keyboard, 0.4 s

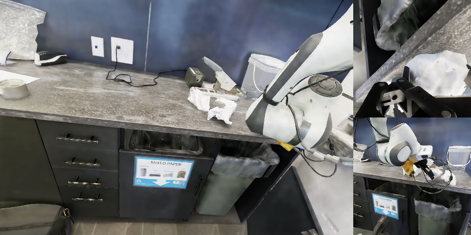R 466 332 560, 31 75 59, -70 -24 67, 74. Camera 391, 10 53 84, 98 -18 0

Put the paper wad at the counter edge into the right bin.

> x40
